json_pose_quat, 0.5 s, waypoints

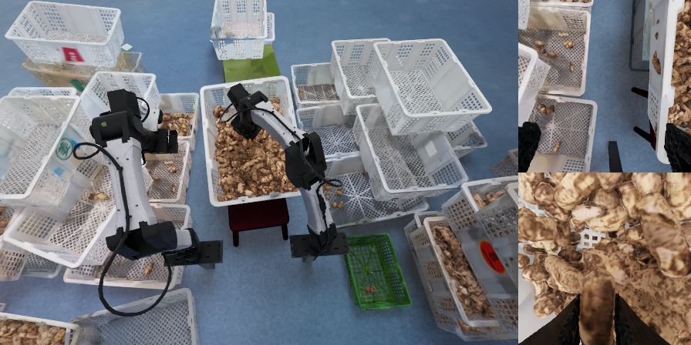R 418 23 452, 29 17 -94, -56 -77 -31, 25. L 271 274 607, 44 0 -90, -1 -100 -1, 94. Camera -170 -18 1214, 47 -1 -88, -6 -100 -2
{"right": {"position": [0.418, 0.023, 0.452], "rotation": [0.130, -0.934, 0.314, -0.112], "gripper": 0.025}, "left": {"position": [0.271, 0.274, 0.607], "rotation": [0.002, -0.975, 0.005, -0.224], "gripper": 0.094}}

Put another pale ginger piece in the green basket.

{"right": {"position": [0.380, -0.003, 0.504], "rotation": [0.108, -0.938, 0.315, -0.095], "gripper": 0.000}}
